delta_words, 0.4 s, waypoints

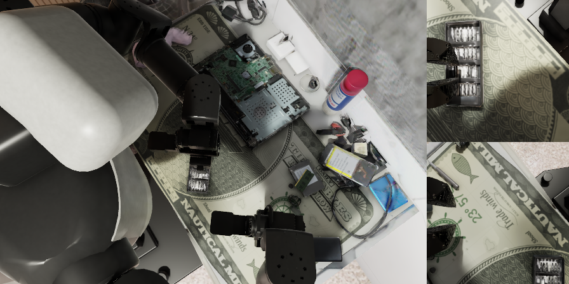R 122 859 8, 0 100 0, 10 0 100, 27. L -29 936 203, 0 100 0, 11 0 99, 19. Camera 964, 0 96 28, 100 0 0

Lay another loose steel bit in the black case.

R right 0 close 1 L down 1 near 1 tipaway 0 open 13
